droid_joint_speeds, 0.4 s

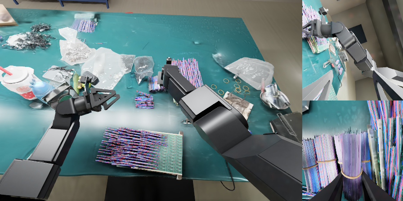R joints -38 -5 34 -39 -25 -28 54, 676 -67 49, 34 -2 -94, -6 -100 0, 29. L joints 1 -21 -7 80 110 -31 -67, 482 153 225, 32 -94 11, -35 -1 94, 67. Torso joints 32. Base. Camera 219 24 651, 50 -1 -87, 2 -100 3

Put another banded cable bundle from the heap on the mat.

[0.00, 0.01, 0.00, -0.04, 0.01, -0.01, 0.07, 0.90, 0.00, 0.00, 0.00, 0.00, 0.00, 0.00, 0.00, 0.32, 0.000, 0.000, 0.000, 0.000]
